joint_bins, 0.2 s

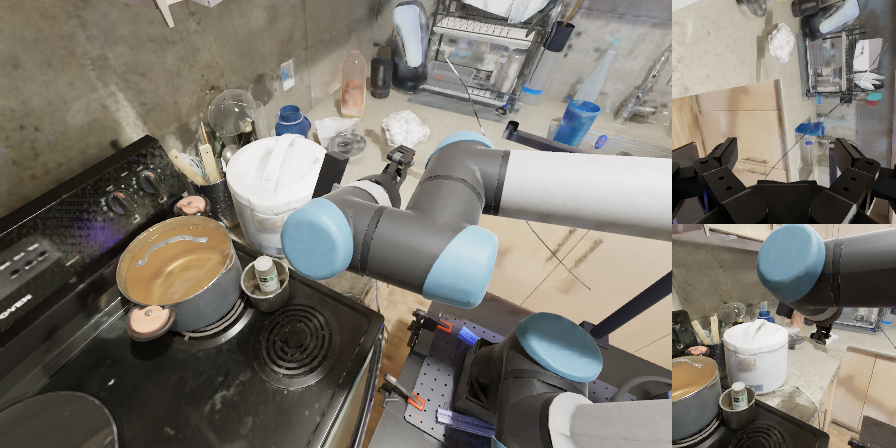R joints -178 -110 123 -97 -154 13, 329 -73 516, -1 -90 -44, -11 -44 89, 85. Camera 222 343 885, 32 -58 -75, -88 -48 0

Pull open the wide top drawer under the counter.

130 129 140 119 100 127 255
